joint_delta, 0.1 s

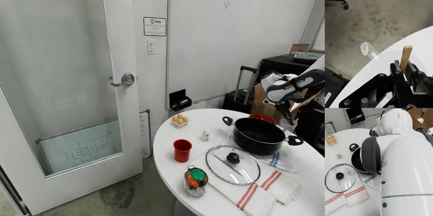R joints -25 80 -2 -51 -29 106 -42, 533 -392 81, -54 -30 -79, -50 87 1, 9. Camera 328 713 595, 72 -51 -46, -57 -82 2

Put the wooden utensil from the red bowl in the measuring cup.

R500503499515503496497491
